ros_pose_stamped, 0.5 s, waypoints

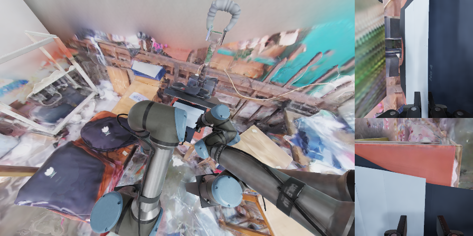R 395 -223 105, 28 10 -96, -87 45 -21, 40. L 479 -118 44, 83 -44 -34, -30 16 -94, 9. Camera 53 5 747, 55 -12 -83, -12 -99 7
right_pose: {position: {x: 0.3954, y: -0.2226, z: 0.1046}, orientation: {x: -0.522, y: 0.840, z: -0.033, w: 0.146}}
right_gripper: {position: 0.0401}
left_pose: {position: {x: 0.4785, y: -0.1184, z: 0.0439}, orientation: {x: -0.422, y: 0.702, z: -0.490, w: 0.298}}
left_gripper: {position: 0.0093}

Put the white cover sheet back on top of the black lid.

right_pose: {position: {x: 0.2589, y: -0.3345, z: 0.2150}, orientation: {x: -0.523, y: 0.839, z: -0.033, w: 0.147}}
right_gripper: {position: 0.0404}
left_pose: {position: {x: 0.4786, y: -0.1184, z: 0.0441}, orientation: {x: -0.422, y: 0.701, z: -0.491, w: 0.299}}
left_gripper: {position: 0.0001}
